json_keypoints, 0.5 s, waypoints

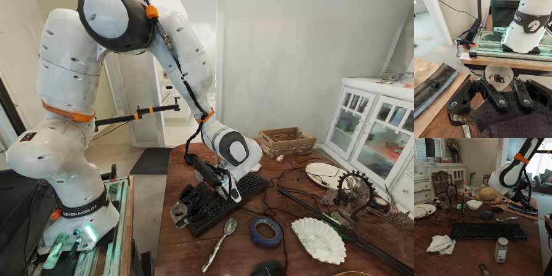R 261 -124 148, -86 -13 -50, -15 99 -1, 49. Camera 238 -499 609, 28 85 -45, 95 -32 -1
{"arm": {"points": [363.5, -108.3, 207.2, 265.6, -158.4, 148.1, 255.5, -90.0, 147.3]}}

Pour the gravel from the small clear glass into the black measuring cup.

{"arm": {"points": [384.9, -27.2, 250.7, 280.6, -50.0, 194.0, 278.4, -20.7, 194.0]}}
